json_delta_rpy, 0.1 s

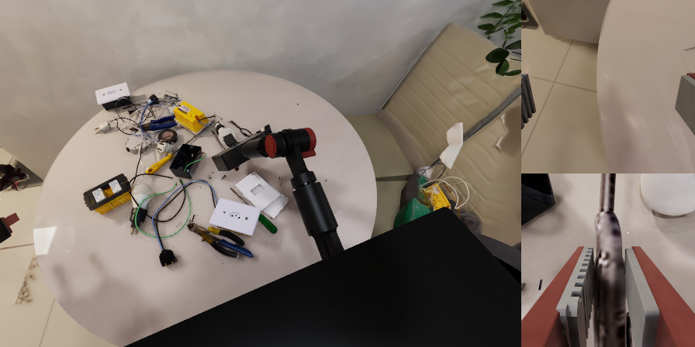R 595 -117 64, 65 21 -73, 27 -96 -3, 14. L 541 448 131, 76 -1 -65, -1 -100 1, 70. Base. Head -22 55. Camera 104 -25 658, 53 -22 -82, -38 -93 0

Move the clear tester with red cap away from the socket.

{"right": {"position": {"x": -1.4, "y": -1.7, "z": 0.5}, "rotation": {"roll": 0.3, "pitch": 0.3, "yaw": -3.9}, "grip": 0.13}}
